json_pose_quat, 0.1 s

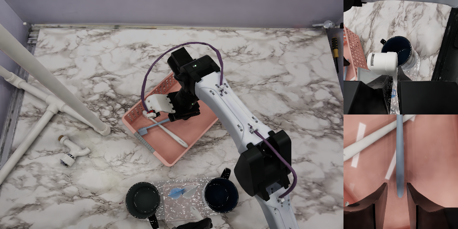R 414 -26 31, -18 35 -92, 91 41 -2, 30. L 99 -81 188, 47 -80 -37, -87 -34 -36, 7. Camera 148 0 756, 34 1 -94, 2 -100 0
{"right": {"position": [0.414, -0.026, 0.031], "rotation": [0.172, -0.533, -0.822, -0.101], "gripper": 0.030}, "left": {"position": [0.099, -0.081, 0.188], "rotation": [0.179, 0.621, -0.547, 0.533], "gripper": 0.007}}

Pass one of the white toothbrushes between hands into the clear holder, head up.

{"right": {"position": [0.416, -0.020, 0.019], "rotation": [0.171, -0.532, -0.823, -0.107]}, "left": {"position": [0.107, -0.077, 0.152], "rotation": [0.180, 0.615, -0.551, 0.535], "gripper": 0.000}}
